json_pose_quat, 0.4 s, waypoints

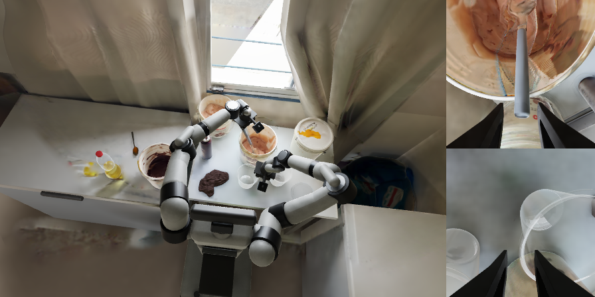R 335 -164 122, 0 16 -99, 17 97 16, 26. L 552 -60 232, 1 -8 -100, -75 66 -6, 31. Camera -164 -1 1346, 46 3 -89, 11 -99 2
{"right": {"position": [0.335, -0.164, 0.122], "rotation": [0.008, -0.083, -0.993, -0.079], "gripper": 0.026}, "left": {"position": [0.552, -0.060, 0.232], "rotation": [0.011, 0.410, -0.911, 0.038], "gripper": 0.031}}

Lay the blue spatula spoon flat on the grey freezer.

{"right": {"position": [0.341, -0.206, 0.145], "rotation": [0.075, -0.145, -0.982, -0.094], "gripper": 0.027}, "left": {"position": [0.552, -0.059, 0.208], "rotation": [0.013, 0.413, -0.910, 0.031], "gripper": 0.000}}
